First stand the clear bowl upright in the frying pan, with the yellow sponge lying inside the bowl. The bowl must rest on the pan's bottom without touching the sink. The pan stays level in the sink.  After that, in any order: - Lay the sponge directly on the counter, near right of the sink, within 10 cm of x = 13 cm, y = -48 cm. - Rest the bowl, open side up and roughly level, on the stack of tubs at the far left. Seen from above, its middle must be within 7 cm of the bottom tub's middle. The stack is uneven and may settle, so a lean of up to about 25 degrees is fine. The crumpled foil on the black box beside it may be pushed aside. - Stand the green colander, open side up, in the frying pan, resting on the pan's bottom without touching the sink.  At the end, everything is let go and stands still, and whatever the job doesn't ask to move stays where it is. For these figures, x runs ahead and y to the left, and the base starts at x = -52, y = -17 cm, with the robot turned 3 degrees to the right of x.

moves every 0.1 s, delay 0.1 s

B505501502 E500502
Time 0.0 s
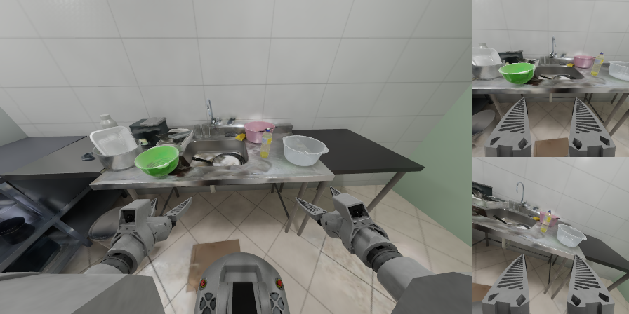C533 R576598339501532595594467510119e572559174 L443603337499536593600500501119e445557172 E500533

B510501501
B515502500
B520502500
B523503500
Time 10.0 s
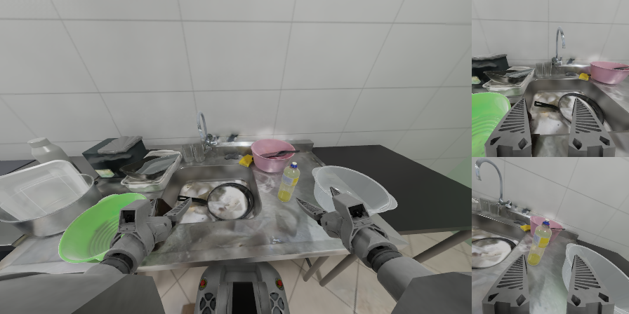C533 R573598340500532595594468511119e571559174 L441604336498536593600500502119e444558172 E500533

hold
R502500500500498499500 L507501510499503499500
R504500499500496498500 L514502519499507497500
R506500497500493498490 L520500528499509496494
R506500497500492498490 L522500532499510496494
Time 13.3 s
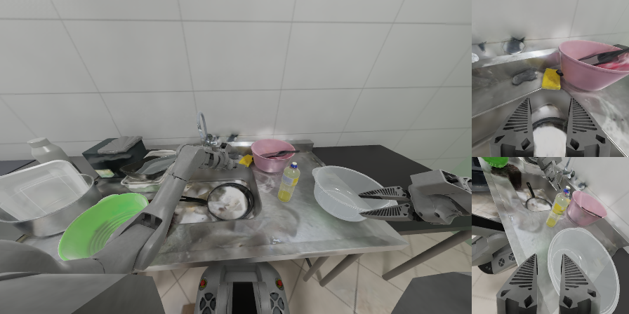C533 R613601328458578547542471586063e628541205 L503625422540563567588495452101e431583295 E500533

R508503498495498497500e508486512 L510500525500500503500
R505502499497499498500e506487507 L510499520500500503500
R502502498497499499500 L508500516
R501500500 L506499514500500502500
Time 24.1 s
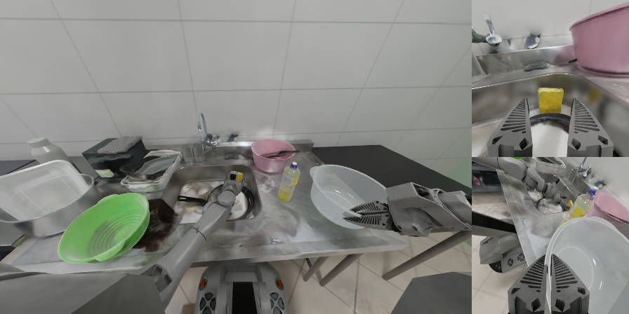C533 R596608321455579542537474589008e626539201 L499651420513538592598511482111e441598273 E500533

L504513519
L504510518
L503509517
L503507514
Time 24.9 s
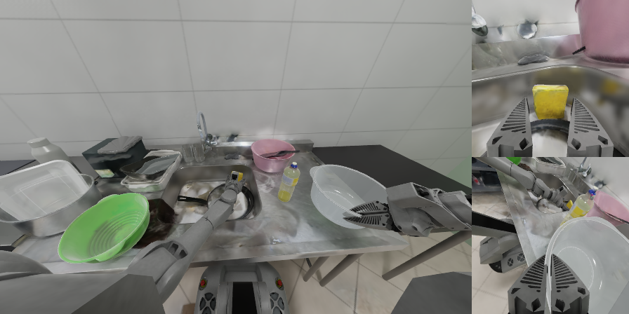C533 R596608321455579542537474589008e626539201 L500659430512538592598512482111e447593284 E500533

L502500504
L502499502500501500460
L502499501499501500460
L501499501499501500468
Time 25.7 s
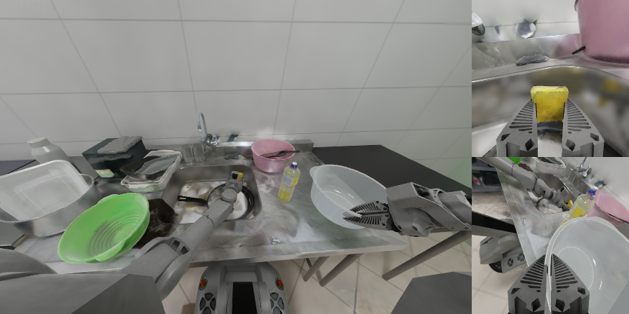C533 R596608321455579542537474589008e626539201 L501659431513538592598512482072e447592286 E500533

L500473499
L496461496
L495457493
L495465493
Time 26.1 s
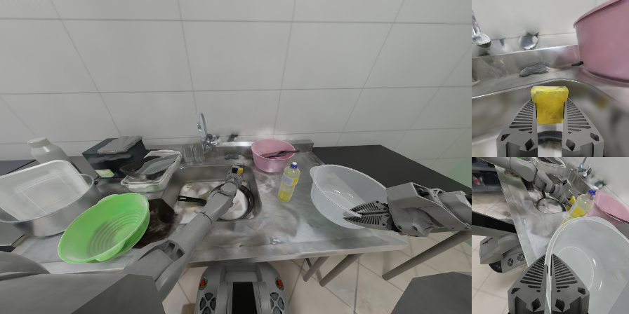C533 R596608321455579542537474589008e626539201 L500644431513537592598512481072e443594282 E500533

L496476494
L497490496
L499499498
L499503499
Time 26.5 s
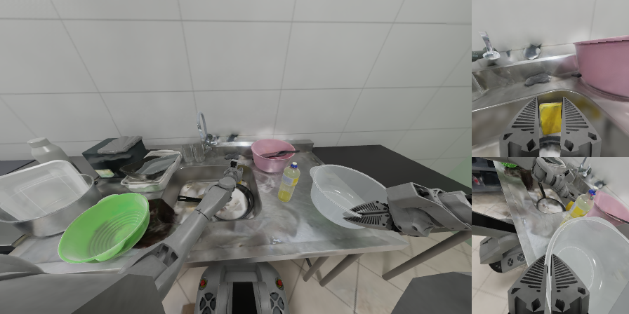C533 R596608321455579542537474589008e626539201 L500637429513537592597512481060e441595280 E500533

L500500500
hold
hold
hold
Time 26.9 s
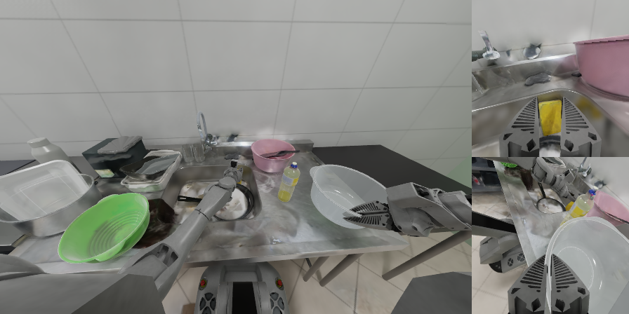C533 R596608321455579542537474589008e626539201 L500637429513538592597512481060e441595280 E500533

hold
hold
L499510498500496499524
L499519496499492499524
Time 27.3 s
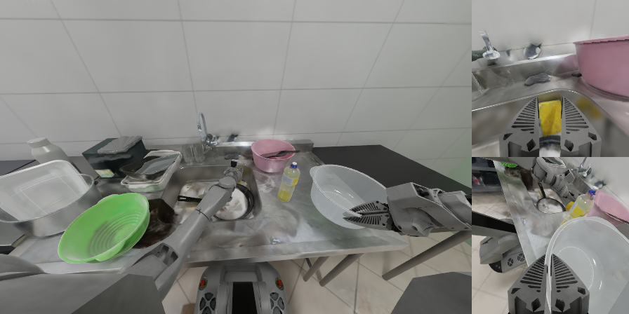C533 R596608321455579542537474589008e626539201 L499638429511538592598512484071e443595280 E500533

L501527495497490499533
L503528496497490498522
L503526502499492498520
L501523507499494499511
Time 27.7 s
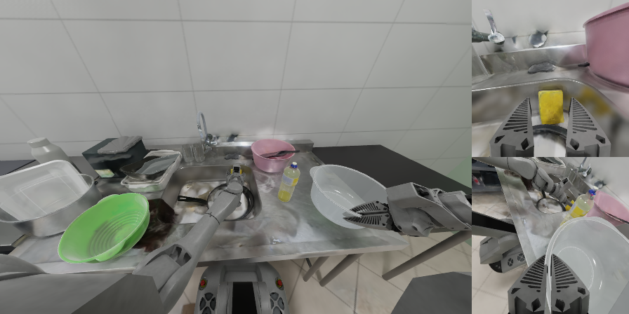C533 R596608321455579542537474589008e626539201 L499650428499541591600509497106e451594282 E500533

L500517512500496500506
L500511515
L500504511
L500502511
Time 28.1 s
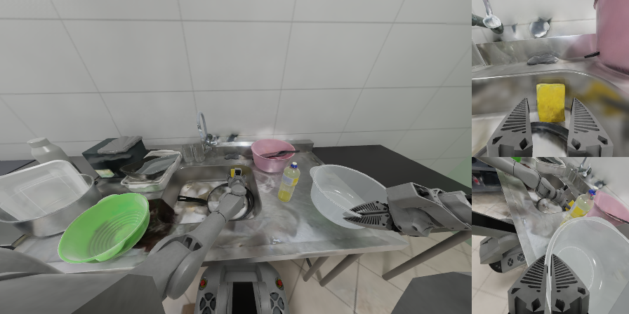C533 R596608321455579542537474589008e626539201 L498656432496542591600509500110e456591288 E500533

L501504511
L500503510
L501501509
L501502508
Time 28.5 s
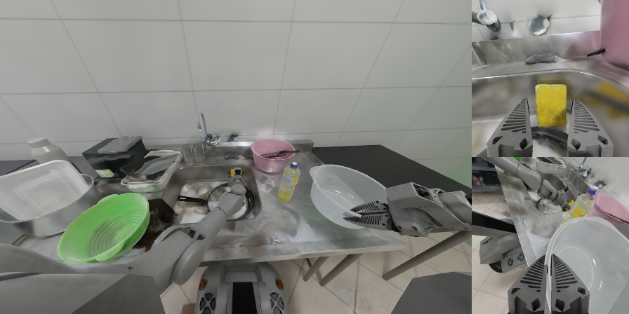C533 R596608321455579542537474589008e626539201 L498658435496542591600509500110e457588292 E500533

L501502507
L501500505
L501500505
L501502505e501490513
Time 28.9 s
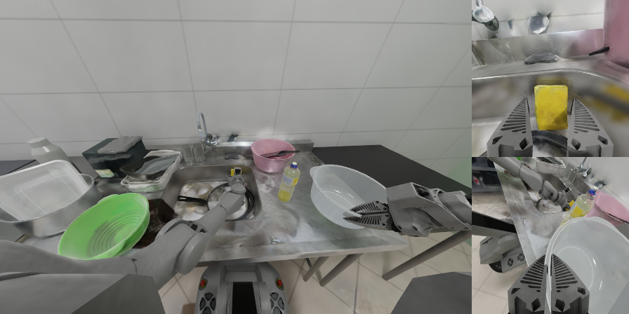C533 R596608321455579542537474589008e626539201 L498659437496542591600509500110e458585296 E500533

L501501505e500490512
L496498506
L498499504
L501499501500500499461
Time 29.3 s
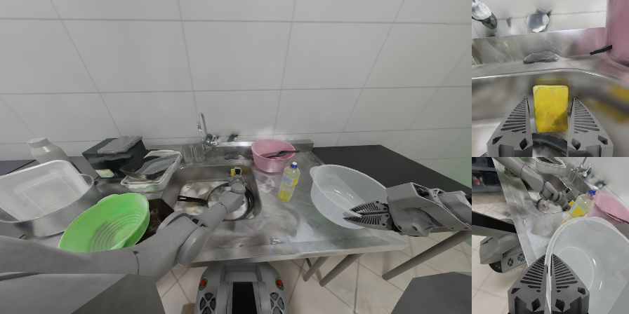C533 R596608321455579542537474589008e626539201 L498660439496542591600509500110e459583299 E500533

L501499501500500499461
L501501500500500500479
L500502499
hold
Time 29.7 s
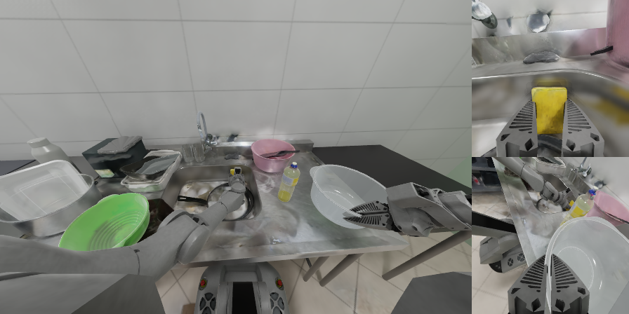C533 R596608321455579542537474589008e626539201 L498660439496542591600509501073e459582299 E500533

hold
hold
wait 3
L500491498
L500482496
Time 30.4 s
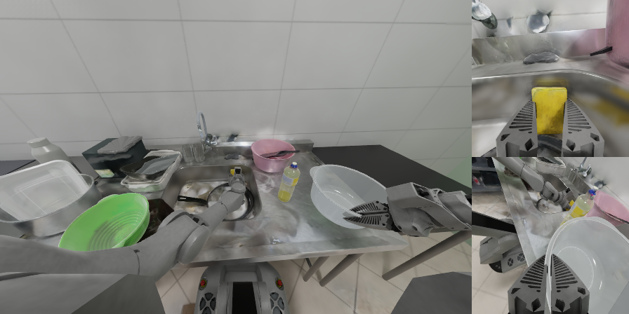C533 R596608321455579542537474589008e626539201 L499659439496542591600508500073e458583298 E500533

L499472496
L499469497
L497465497
L496464495
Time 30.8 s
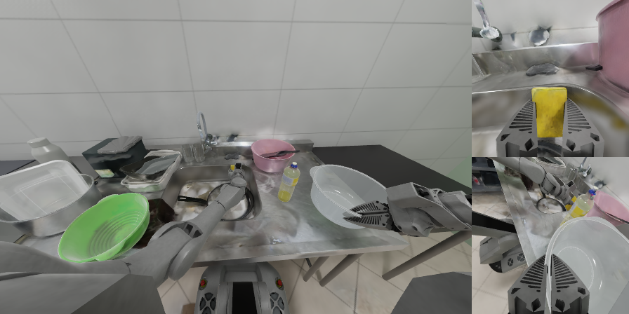C533 R596608321455579542537474589008e626539201 L499647438496541591600509500073e454588293 E500533

L495470494
L495477494
L497489496
L498497499
